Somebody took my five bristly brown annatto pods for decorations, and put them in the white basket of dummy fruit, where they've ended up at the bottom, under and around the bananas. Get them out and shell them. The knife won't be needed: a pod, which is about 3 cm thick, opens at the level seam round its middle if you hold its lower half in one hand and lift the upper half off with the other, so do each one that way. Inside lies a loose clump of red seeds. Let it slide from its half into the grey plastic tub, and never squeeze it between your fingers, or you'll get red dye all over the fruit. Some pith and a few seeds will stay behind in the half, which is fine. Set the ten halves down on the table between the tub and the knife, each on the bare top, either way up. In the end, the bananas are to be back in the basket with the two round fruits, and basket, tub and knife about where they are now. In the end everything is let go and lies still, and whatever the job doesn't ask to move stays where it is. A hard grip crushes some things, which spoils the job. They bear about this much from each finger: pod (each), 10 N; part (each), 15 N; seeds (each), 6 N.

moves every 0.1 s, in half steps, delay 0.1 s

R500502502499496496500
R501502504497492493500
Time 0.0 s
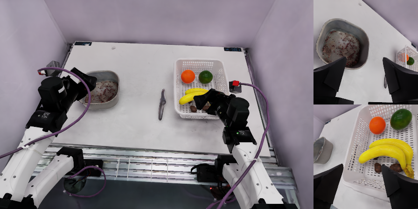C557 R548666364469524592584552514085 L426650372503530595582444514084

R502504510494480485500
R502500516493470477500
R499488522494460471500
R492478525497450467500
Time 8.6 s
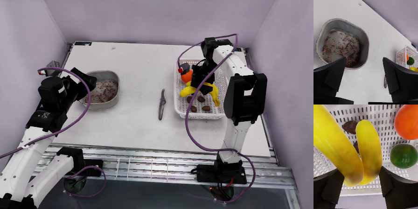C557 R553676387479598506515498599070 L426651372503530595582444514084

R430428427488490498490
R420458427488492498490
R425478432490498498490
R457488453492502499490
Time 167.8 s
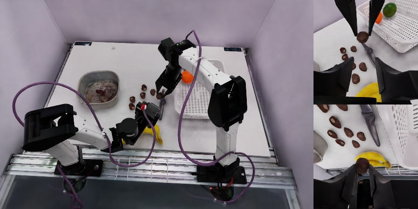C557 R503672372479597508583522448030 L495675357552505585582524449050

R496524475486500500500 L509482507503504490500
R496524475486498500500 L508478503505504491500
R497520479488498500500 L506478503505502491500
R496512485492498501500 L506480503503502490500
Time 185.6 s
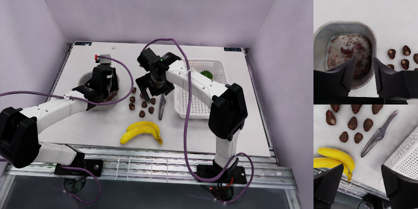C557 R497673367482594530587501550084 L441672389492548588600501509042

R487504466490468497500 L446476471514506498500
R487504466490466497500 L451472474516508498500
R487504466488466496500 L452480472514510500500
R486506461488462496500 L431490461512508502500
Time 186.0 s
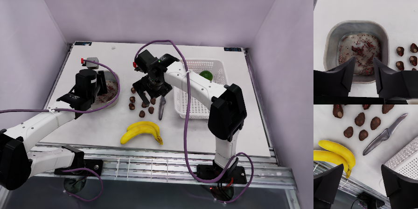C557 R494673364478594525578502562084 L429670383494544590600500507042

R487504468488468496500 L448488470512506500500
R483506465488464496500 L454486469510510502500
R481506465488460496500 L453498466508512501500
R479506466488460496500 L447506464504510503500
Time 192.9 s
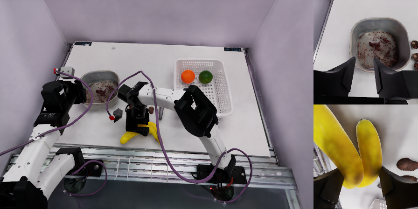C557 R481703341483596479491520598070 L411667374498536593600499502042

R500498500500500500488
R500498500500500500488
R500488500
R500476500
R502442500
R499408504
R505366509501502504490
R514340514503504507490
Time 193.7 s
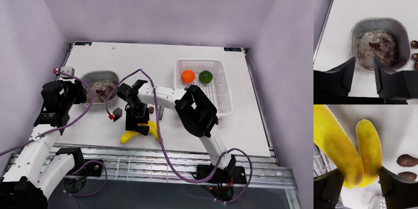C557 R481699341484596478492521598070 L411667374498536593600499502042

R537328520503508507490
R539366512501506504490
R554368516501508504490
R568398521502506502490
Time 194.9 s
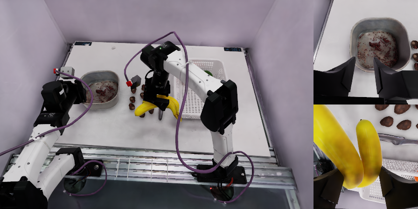C557 R505669357480596483504518598070 L411667374498536593600499502042

R584478531505500505490
R566474528507500507490
R568474531507500507490
R570478531507498505490
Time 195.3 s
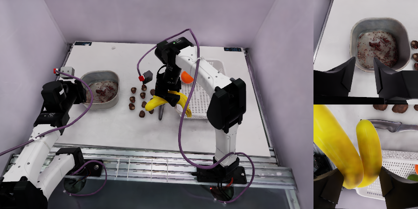C557 R514669362478597485507517598070 L411667374498536593600499502042

R578480534507500505490
R565480524507498505490
R571478525507500505490
R571478527510498503490
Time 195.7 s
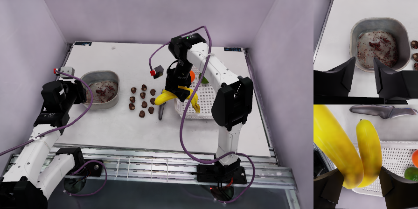C557 R526669369477597488510515598070 L411667374498536593600499502042

R580476534510500503490
R565478526510500503490
R570480529510500502490
R568482531510498502490
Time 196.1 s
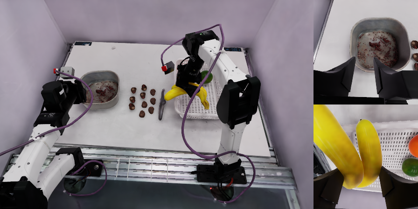C557 R537669374476597491513512598069 L411667374498536593600499502042

R577486538510500502490
R558484531508500501490
R558504533504500501490
R550528532498500500490
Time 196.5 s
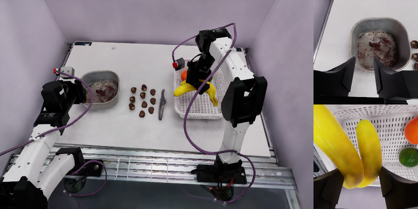C557 R546669378475597494515510598069 L411667374498536593600499502042

R548542532494500499490
R544560533490502498490
R540570532490504498490
R532578531490502498490
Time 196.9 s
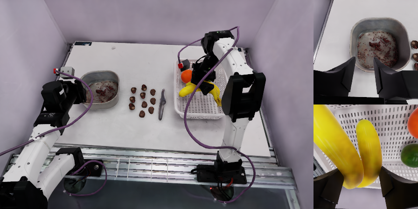C557 R552676381476597489517515597069 L411667374498536593600499502042

R522584530494500499490
R516590525494500499490
R513578520
R509562520
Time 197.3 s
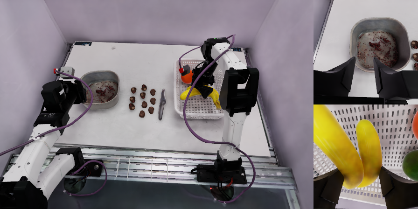C557 R554691384477596483518521596069 L411667374498536593600499502042

R508544515
R508534513
R508530511
R509528507
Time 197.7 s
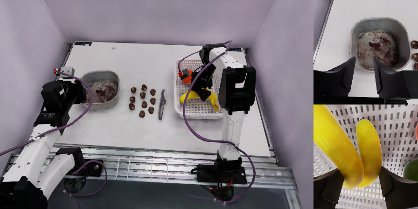C557 R554696385477596484518520596069 L411667374498536593600499502042

R509522505502500502516
R508518503500500502516
R507512505500500502514
R508508503
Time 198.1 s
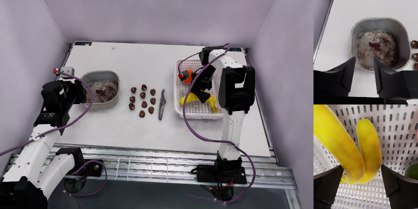C557 R554699385477596485518519596083 L411667374498536593600499502042

R510496503
R514482504
R519450509502500500500
R523418512
R523382512510500502500
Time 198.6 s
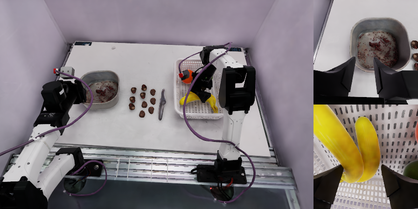C557 R555695387477596487518518597084 L411667374498536593600499502042

R520362501514498502500
R517358470514498502500
R514348450518498503500
R512368433516498502500
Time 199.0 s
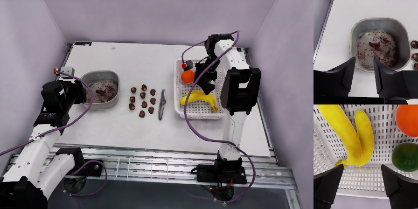C557 R557682388477597492518513597084 L411667374498536593600499502042

R513398431512500502500
R512438433
R511468439
R509480453
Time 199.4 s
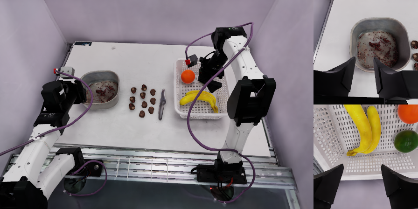C557 R558667380476597499518505598084 L411667374498536593600499502042

R510480463
R509476467
R509474469
R509474469
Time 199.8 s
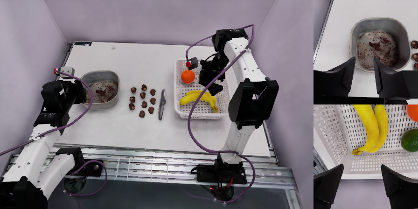C557 R558667376476597497518507598084 L411667374498536593600499502042

R509476469
R509476469
R509478471
R508480477
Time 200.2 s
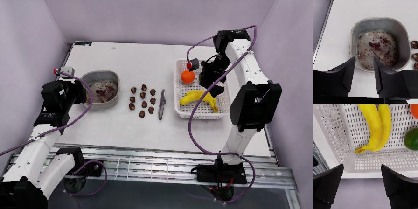C557 R558666373476597497518507598084 L411667374498536593600499502042

R507482483
R506486485
R506486485
R506486485
R506486487
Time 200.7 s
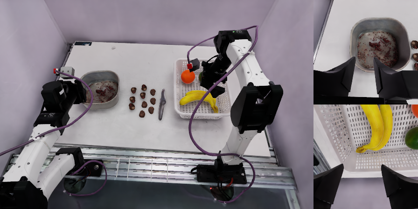C557 R559665372476597497518507598084 L411667374498536593600499502042

R503490492
R499496496
hold
hold
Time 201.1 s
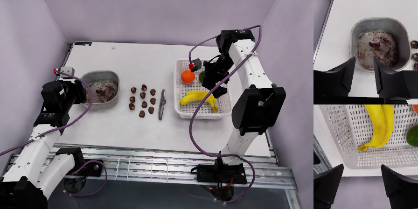C557 R560663370476597498518507598084 L411667374498536593600499502042

R497502504
R497502504
R498502502
R498502502
R497502504
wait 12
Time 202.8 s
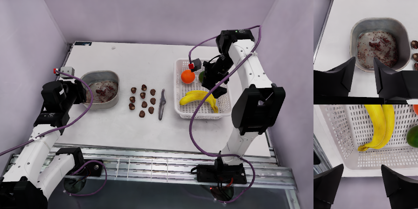C557 R559663370476597497518507598084 L411667374498536593600499502042

hold
hold
hold
hold
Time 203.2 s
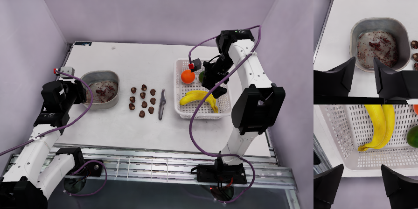C557 R559663371476597497518507598084 L411667374498536593600499502042

done
